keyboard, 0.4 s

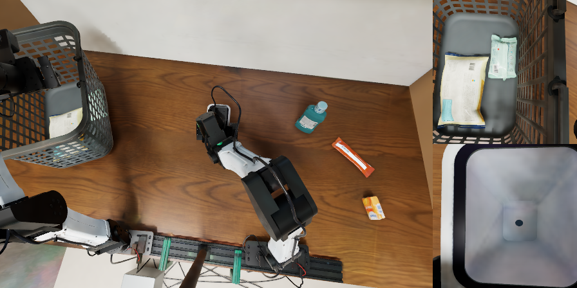R 7 748 358, 0 71 70, 100 3 -3, 97. L -435 445 330, -18 83 52, 94 -1 34, 96. Camera 800, 1 93 36, 100 -1 0

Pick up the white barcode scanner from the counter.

R> e1 l1
